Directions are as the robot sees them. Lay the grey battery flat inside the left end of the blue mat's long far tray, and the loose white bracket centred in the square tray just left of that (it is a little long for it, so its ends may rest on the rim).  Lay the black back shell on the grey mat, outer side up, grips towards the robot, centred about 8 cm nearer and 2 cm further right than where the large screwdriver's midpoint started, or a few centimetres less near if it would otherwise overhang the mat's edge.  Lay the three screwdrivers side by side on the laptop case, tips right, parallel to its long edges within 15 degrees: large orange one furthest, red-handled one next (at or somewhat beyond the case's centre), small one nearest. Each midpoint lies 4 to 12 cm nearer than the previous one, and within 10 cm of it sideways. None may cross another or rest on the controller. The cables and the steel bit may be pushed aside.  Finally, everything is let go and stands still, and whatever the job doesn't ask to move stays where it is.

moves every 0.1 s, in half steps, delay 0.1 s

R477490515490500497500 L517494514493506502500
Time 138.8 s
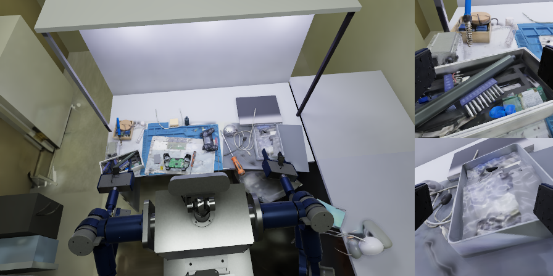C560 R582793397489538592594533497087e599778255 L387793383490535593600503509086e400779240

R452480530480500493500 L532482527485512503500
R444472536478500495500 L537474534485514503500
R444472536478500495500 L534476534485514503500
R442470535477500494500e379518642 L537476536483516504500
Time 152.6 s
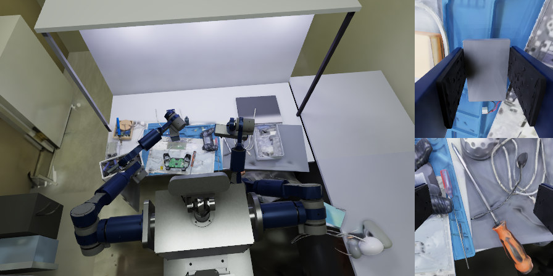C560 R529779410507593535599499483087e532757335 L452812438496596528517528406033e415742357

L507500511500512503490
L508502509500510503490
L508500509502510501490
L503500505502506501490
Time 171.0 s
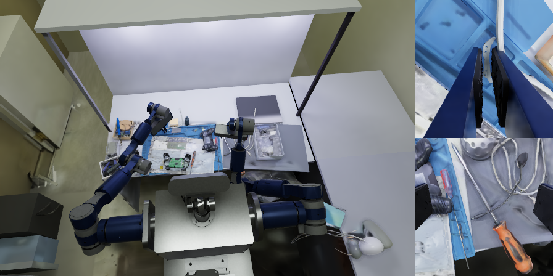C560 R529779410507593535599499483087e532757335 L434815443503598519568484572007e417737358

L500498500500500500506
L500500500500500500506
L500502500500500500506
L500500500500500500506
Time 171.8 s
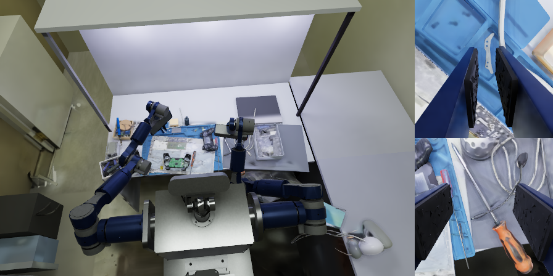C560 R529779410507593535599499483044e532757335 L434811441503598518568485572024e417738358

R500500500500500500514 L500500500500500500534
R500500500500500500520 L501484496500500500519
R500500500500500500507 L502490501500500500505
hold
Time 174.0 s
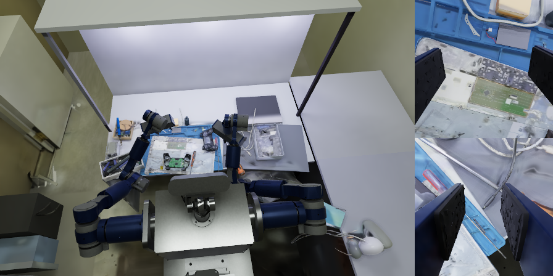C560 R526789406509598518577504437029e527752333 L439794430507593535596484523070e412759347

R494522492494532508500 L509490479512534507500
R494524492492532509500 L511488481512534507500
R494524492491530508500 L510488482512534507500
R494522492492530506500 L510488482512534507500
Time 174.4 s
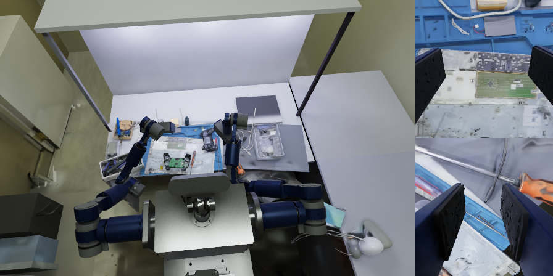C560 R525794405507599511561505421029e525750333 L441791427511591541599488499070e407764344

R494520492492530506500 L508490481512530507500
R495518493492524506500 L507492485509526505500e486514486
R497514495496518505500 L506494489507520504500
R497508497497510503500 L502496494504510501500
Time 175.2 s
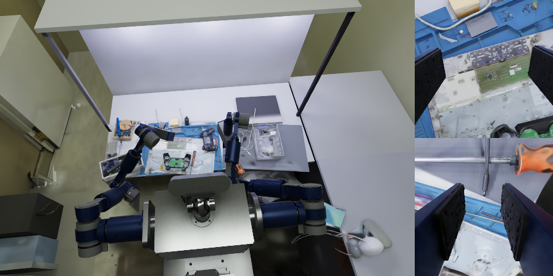C560 R524800402502600502534501406029e524747335 L444787421520586547594498465070e400768340

R498510496496512502500 L504496493505514504500
R498506499499508502500 L504498495503510503500
L501498498
hold
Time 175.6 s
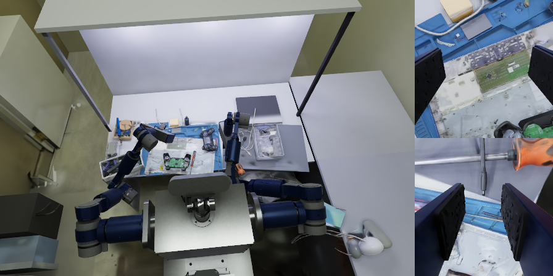C560 R523801402501600500528500404029e524747335 L445786420522585548591500458070e398768340

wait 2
R500522500
R500540503
R502540501
R500526500
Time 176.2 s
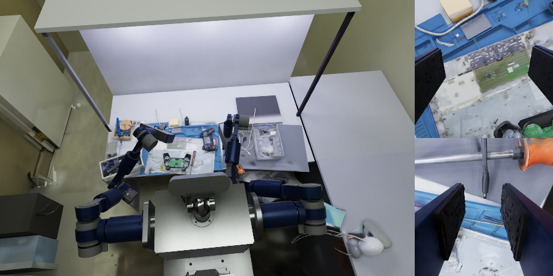C560 R523806402501600500528500404029e525749334 L445786420522585548591500458070e398768340

R500522500
R500520500
R501518498
R500514500
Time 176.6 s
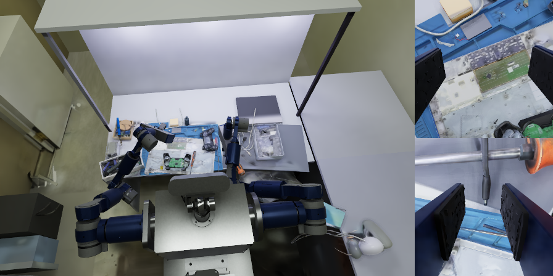C560 R523811403501600500528500404029e526751334 L445786420522585548591500458070e398768340

R500512500
R500510500
R500510500
R500510500
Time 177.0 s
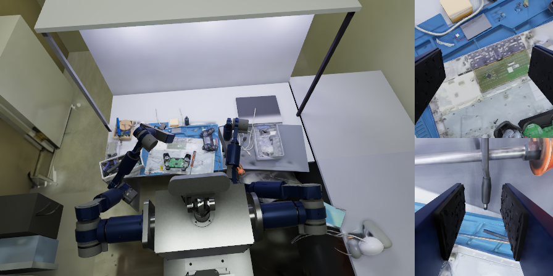C560 R523813403501600500528500404029e526752333 L445786420522585548591500458070e398768340

R501510498
R501506498
hold
hold
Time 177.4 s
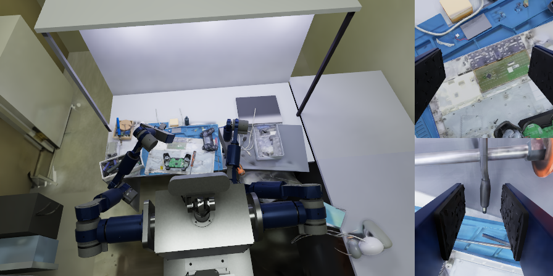C560 R523815402501600500528500404029e526752333 L445786420522585548591500458070e398768340

hold
R500500500500500500471
R500500500500500500471
R499500502500500500494
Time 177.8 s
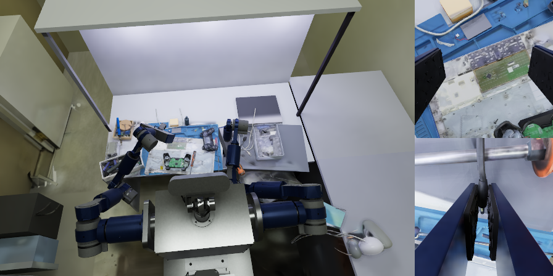C560 R523815402501600500528500404007e526752333 L445786420522585548591500458070e398768340

R500500500500500500494
R500500500500500500494
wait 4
R502470501
R506440502
R530454517500488500494
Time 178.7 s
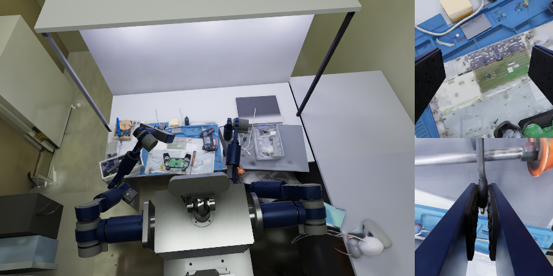C560 R523813402500600499527499404007e526752333 L445786420522585548591500458070e398768340

R548478530500474500494
R560492534500470500494
R559498536500472500494
R542500525500482500494
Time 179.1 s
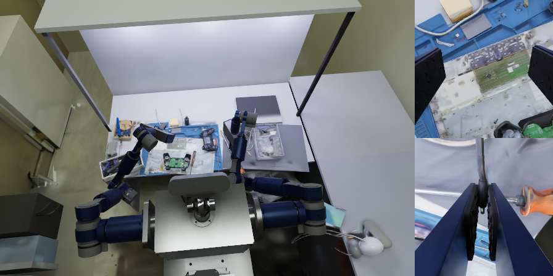C560 R532806407500600500543500410007e530751340 L445786420522585548591500458070e398768340

R533502520500484500494
R533504520500480500494
R532504518500484500494
R523502514500490500494
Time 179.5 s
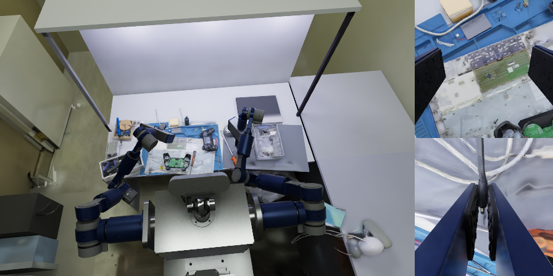C560 R541807413500600500557499418007e536753346 L445786420522585548591500458070e398768340

R512508507
R506516502
R503516503
R503514503
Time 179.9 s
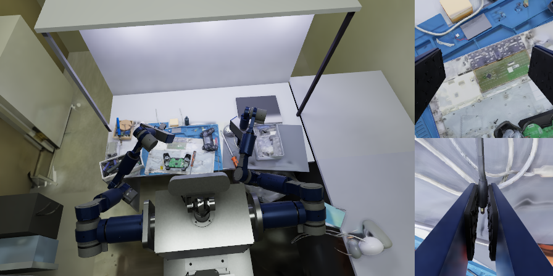C560 R543809414500600500560500420007e539754347 L445786420522585548591500458070e398768340

R502510501
R503510500
R502510501
R503510503
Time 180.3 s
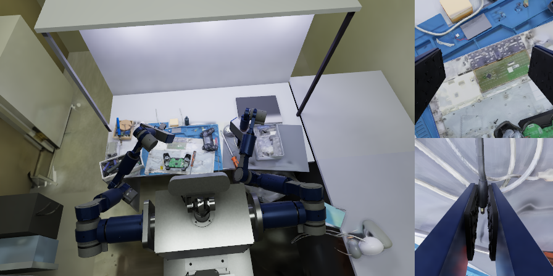C560 R544811414500600500560499420007e539755347 L445786420522585548591500458070e398768340

R502506501
hold
hold
hold
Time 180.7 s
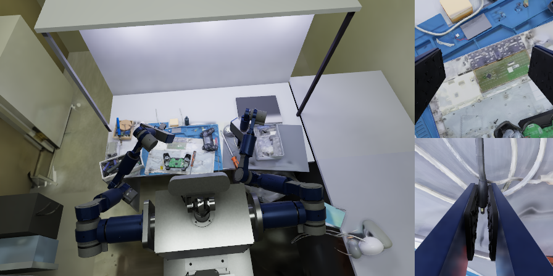C560 R544812415500600500560499420007e540755347 L445786420522585548591500458070e398768340

hold
R500500500500498500514
R500500500500498500514
R500500500500500500506
hold
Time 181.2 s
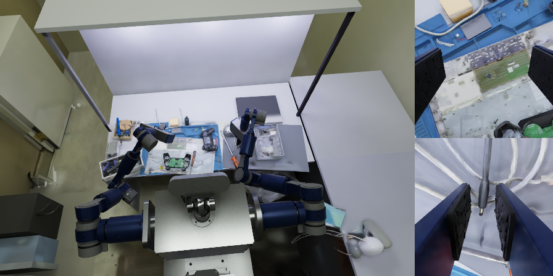C560 R544812415500600500560500420020e540755347 L445786420522585548591500458070e398768340

hold
hold
R500462497500496500500
R498422496500492500500
R496438489500482500527
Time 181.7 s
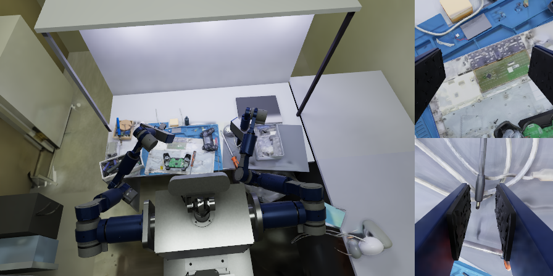C560 R544807414500600499562499422020e539755348 L445786420522585548591500458070e398768340

R494464482500472500527
R495482478500468500507
R494490476502464501500
R492498475500462500500
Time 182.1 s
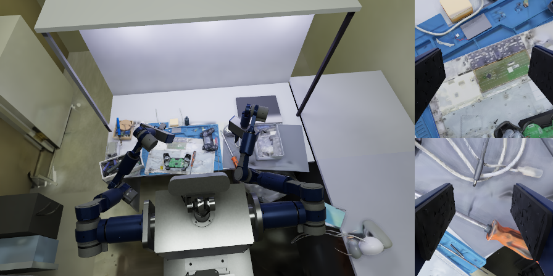C560 R543799410500600499578500437047e539754348 L445786420522585548591500458070e398768340

R492500475500464500500
R492500472500464500500
R492500472500464500500
R493500474500464500500
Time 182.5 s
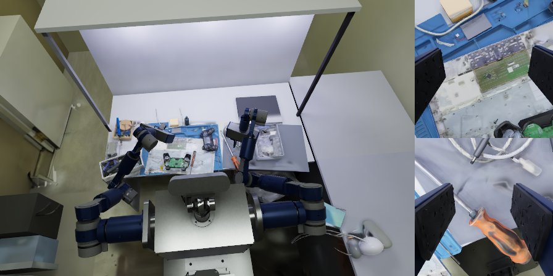C560 R541799405500600500592500462047e540758345 L445786420522585548591500458070e398768340

R493500474500464500500
R493500474500462500500
R492500472500462500500
R492500475500464500500
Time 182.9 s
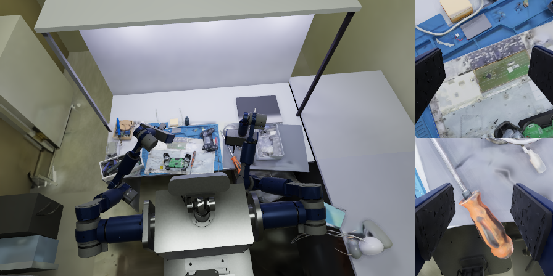C560 R539799399500600500599500490047e542762342 L445786420522585548591500458070e398768340

R492502475500464500500
R496502486500480500500
R497500487500482500500
R496500483500476500500
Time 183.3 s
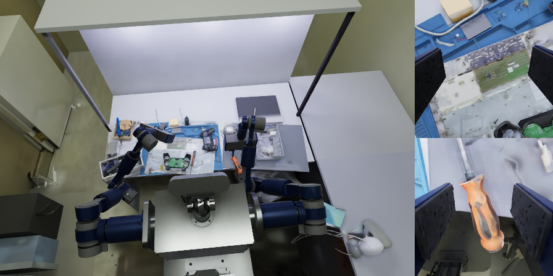C560 R538799395500600500599500511047e545765340 L445786420522585548591500458070e398768340

R496500483500478500500
R499500492500488500500
R498500493500490500500
R496500492500488500500
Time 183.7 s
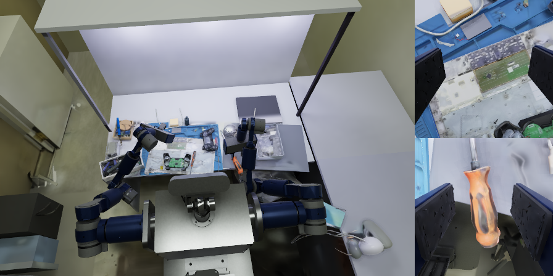C560 R537799392500600500597500524047e546767339 L445786420522585548591500458070e398768340

R498500490500486500500
R498500490500486500500
R498500490500488500500
R498500493500490500500
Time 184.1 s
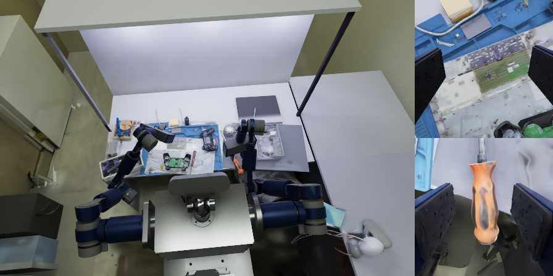C560 R537799390500600500594500534047e547768339 L445786420522585548591500458070e398768340

hold
hold
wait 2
R502522501
R502540501
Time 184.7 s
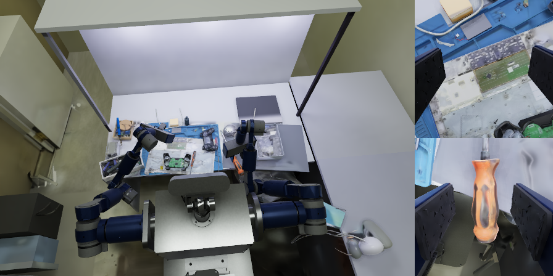C560 R537799389500600500593500537047e548769339 L445786420522585548591500458070e398768340

R502538501
R500526500
R500520500
R500520500
